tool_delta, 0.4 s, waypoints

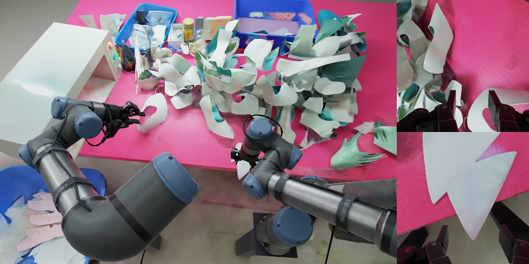R 209 946 396, 1 100 -1, 91 -1 -42, 60. L -240 799 546, 64 68 34, -60 73 -33, 40. Camera 1012, 1 86 51, 100 -1 0

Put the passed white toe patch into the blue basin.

R498500499500500496501 L502492503502502504500
